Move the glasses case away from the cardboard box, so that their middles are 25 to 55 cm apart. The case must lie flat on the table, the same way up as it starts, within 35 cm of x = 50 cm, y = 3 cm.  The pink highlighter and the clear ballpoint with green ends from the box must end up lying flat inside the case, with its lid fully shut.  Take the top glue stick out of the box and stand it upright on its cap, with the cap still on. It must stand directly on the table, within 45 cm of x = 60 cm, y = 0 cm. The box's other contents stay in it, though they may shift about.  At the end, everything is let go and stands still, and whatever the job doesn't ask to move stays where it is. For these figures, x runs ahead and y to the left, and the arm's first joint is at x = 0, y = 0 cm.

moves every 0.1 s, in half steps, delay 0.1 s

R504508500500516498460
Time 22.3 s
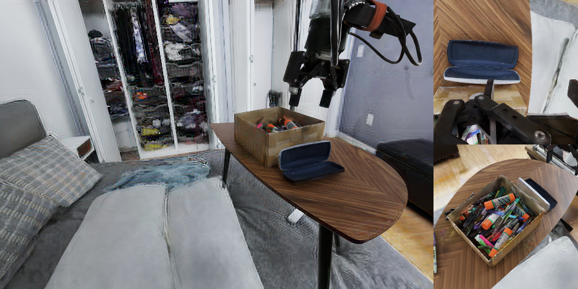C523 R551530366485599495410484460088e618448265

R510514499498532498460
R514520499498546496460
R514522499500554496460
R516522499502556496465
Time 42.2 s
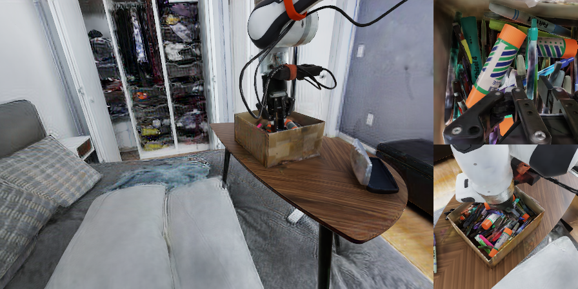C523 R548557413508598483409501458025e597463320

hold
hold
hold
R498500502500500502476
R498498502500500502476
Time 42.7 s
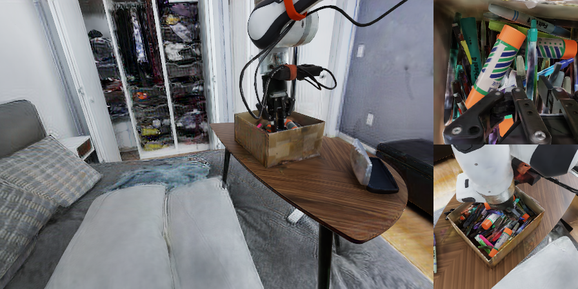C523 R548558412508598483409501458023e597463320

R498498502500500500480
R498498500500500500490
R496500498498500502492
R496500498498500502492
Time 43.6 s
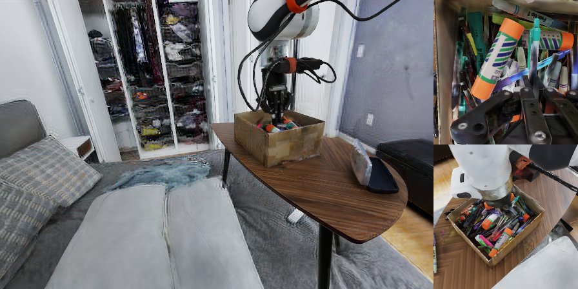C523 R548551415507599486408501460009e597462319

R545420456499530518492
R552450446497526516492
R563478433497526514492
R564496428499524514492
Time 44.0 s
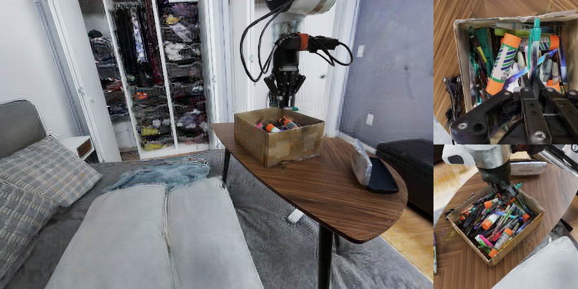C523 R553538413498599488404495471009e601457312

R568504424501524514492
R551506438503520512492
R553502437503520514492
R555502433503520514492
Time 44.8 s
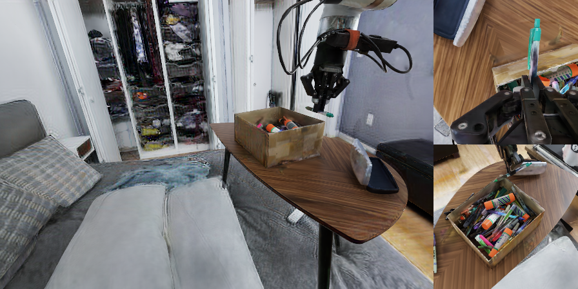C523 R572539397487599491401486491009e611448289

R561500435505520516492
R548498448505516514492
R550496446507516513492
R552496444507516513492
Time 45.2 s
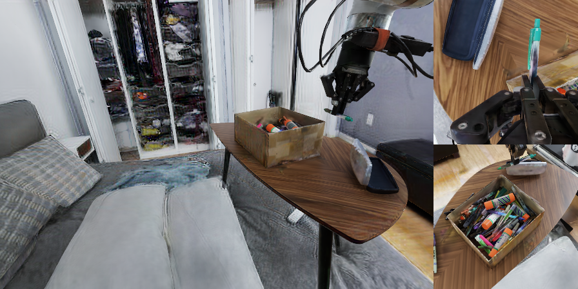C523 R581539389481598494402481501009e615447277

R561498439507518515492
R548496450507514513492
R550496450507514513492
R552496448507514513492
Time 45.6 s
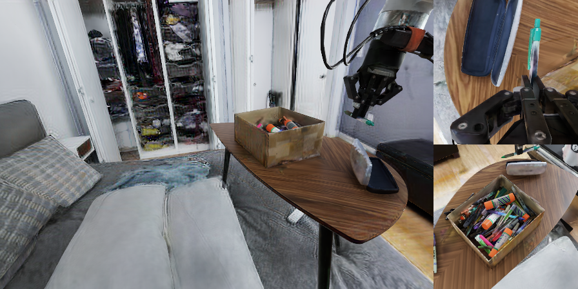C523 R590540381477597498403477510009e618448266

R560496443507516515492
R547494456507512513492
R546504454509516515492
R548512452511520515492
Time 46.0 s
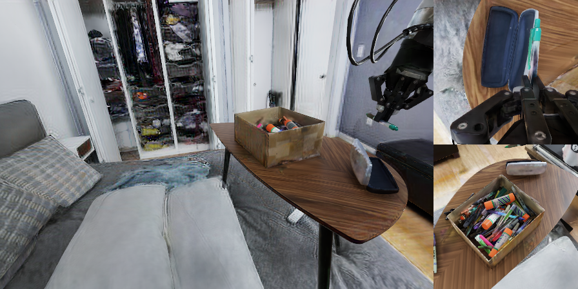C523 R599540373472596502406472518009e620450255

R541516459509518513492
R522538472509518513492
R501556488509518515492
R490570499509516513492
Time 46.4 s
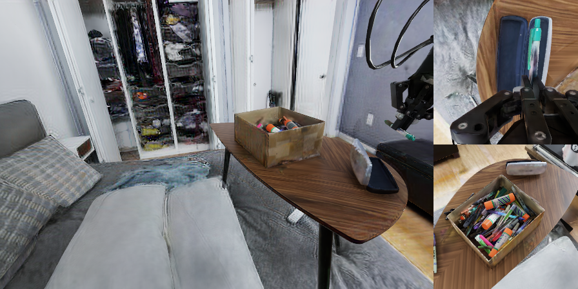C523 R604544368466594508410466527009e620452246

R488570505507512509492
R489558509504506506492
R487546513504502504492
R485536517
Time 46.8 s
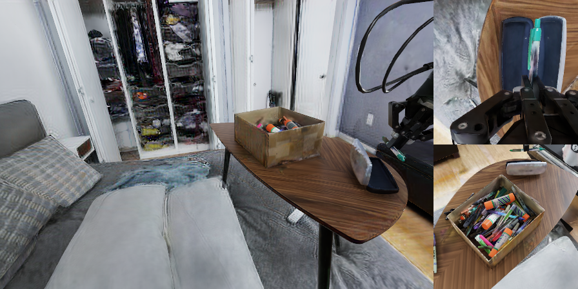C523 R603555366464592513414462533009e620453246

R487530517
R489526517
R491522517
R491520517
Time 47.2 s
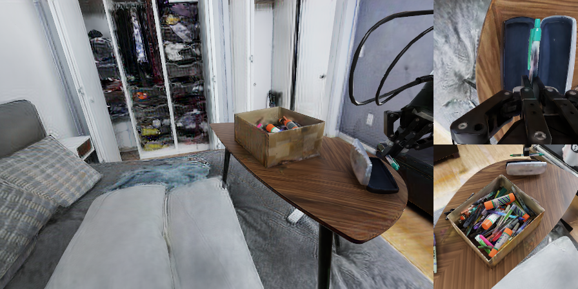C523 R602560366464592514414461533009e621452248

R491518517502498504492
R492518519
R491514517
R493508517
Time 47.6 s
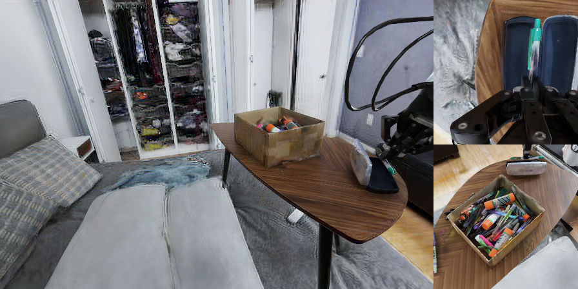C523 R601562367463592514414461533009e621451250

R495504516
R497500516
R497500516
R497500514
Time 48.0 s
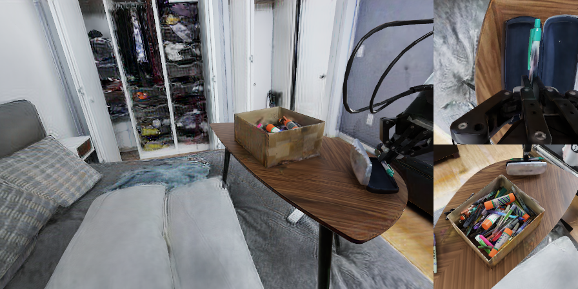C523 R601563367463592514414460533009e621451251

R497500514
R499498512
R499496510
R500496506
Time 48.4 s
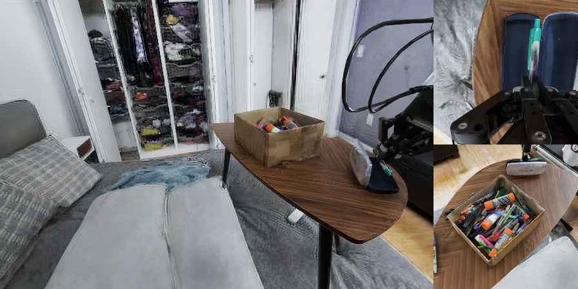C523 R601564368462591514414459532009e621450252

R498498502
hold
hold
hold
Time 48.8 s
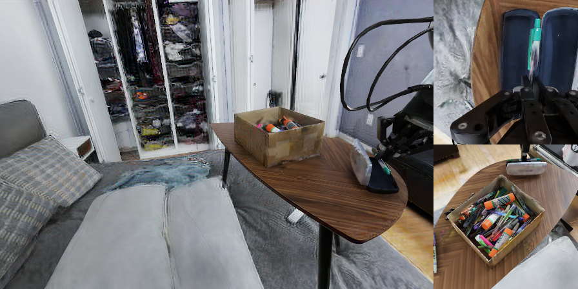C523 R600563369462591514414459532009e621450253

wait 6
R496512498500498500492
R494522500500496498492
R492532501
R496530502
R498532504502496496492
R500530506504496496492
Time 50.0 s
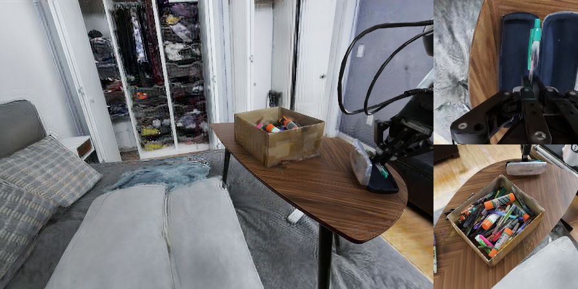C523 R599566369462591513414459530009e621450255

R500528506504496496492
R500530506
R500530506
R502528506504498496492
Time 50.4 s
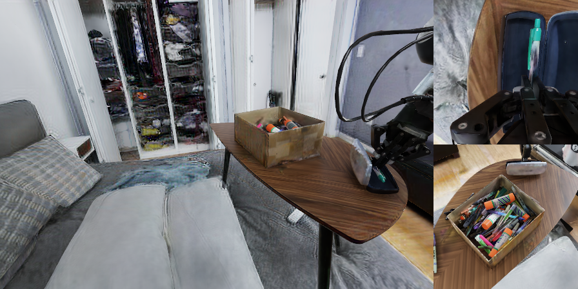C523 R598569369462592512413460528009e621449258

R502522506
R504516504
R504510504
R504508504
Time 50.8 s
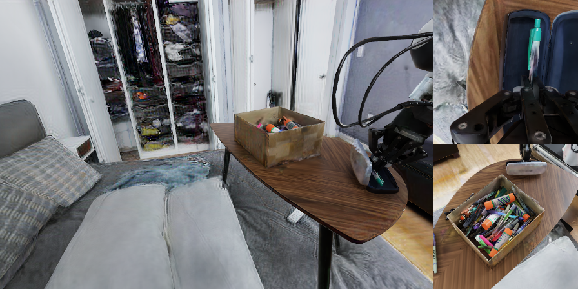C523 R598571369463592512412461528009e621448260

R504508504
R504508502
R502506500
R502504500
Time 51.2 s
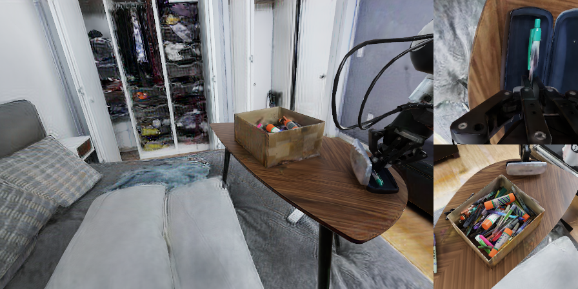C523 R598571370463592513412461527009e621448261

hold
hold
hold
hold
R500498500500500502514
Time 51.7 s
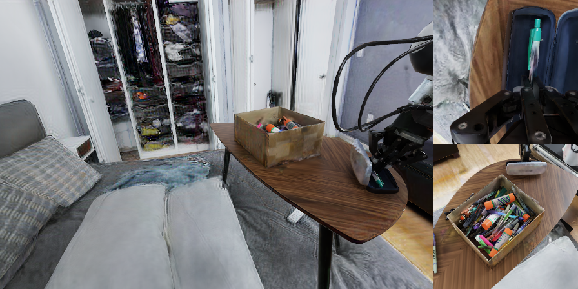C523 R598572370464592514412461527009e621448261

R500498500500500502510
R500498500500500500509
hold
R514466495
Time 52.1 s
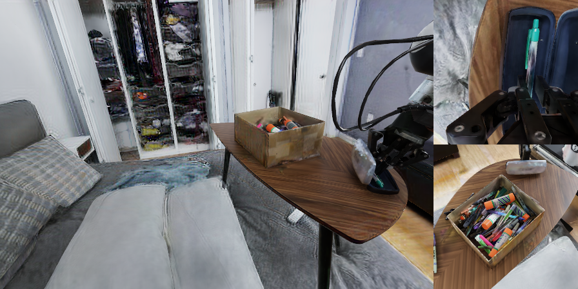C523 R598572370463592514412461527018e621448260

R527432490
R541400485
R550378478
R527378492498508496500
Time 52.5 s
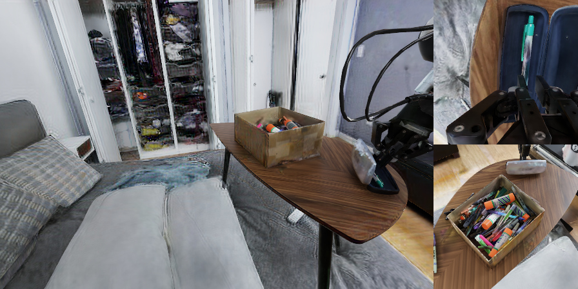C523 R601565370462592514412460525018e621449256

R501386508500514494500
R474410524499520490500
R457432536497522486500
R451448540495522486500
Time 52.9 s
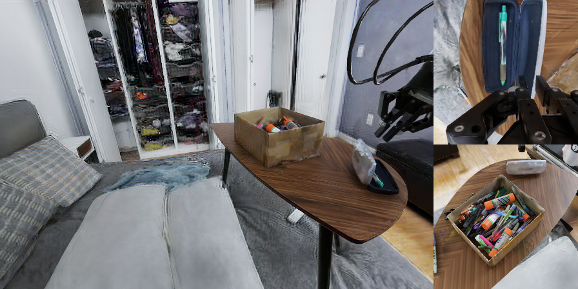C523 R600549374463591520414458528018e620452247

R448458550495522486500
R447468561497524486500
R447476565499524486500
R444486571499524486500
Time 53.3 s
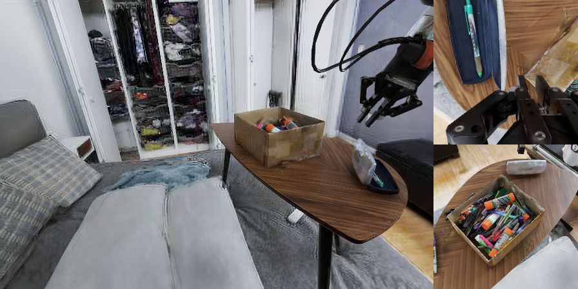C523 R590541380468592524415461536018e617451249

R442494573499524486500
R442498575499524486500
R442502577499524486500
R440506579501526488500
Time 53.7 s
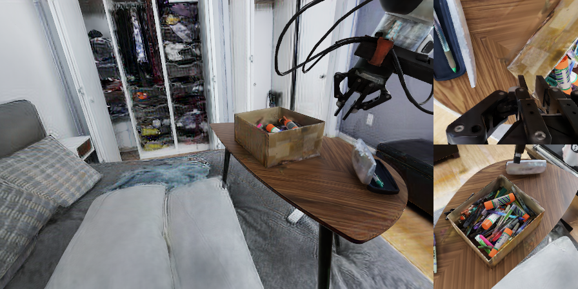C523 R580540389474592528418464543018e614449257

R442508579501526488500
R442510581501526488500
R443510583501526488500
R443508583501524488500
